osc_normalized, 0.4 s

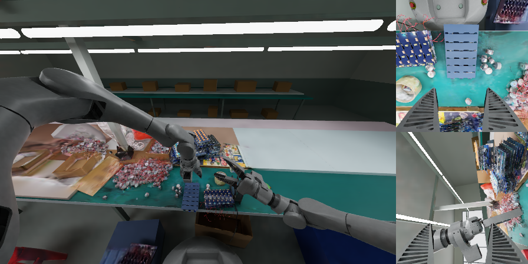R 429 -86 271, 52 83 22, -1 26 -97, 119. L 482 68 126, 26 -1 -97, 6 100 0, 105. Base. Camera 48 24 726, 84 0 -54, 0 -100 -1

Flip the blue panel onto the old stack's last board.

done
